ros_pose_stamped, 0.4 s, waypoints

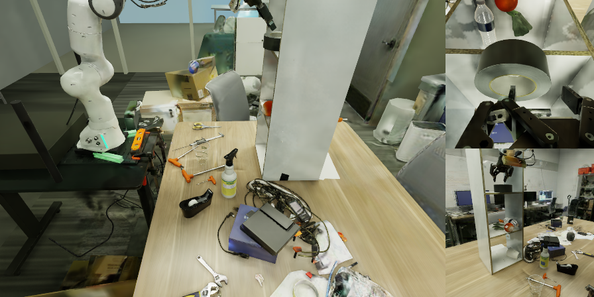R 770 101 683, 59 1 -80, -3 100 -1, 66. Camera 579 -1000 872, -1 80 -59, 100 1 0
pose: {position: {x: 0.7698, y: 0.1014, z: 0.6834}, orientation: {x: -0.016, y: 0.950, z: -0.002, w: 0.313}}
gripper: {position: 0.0660}

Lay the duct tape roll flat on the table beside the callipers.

pose: {position: {x: 0.7935, y: 0.1109, z: 0.6491}, orientation: {x: -0.014, y: 0.948, z: 0.006, w: 0.317}}
gripper: {position: 0.0664}
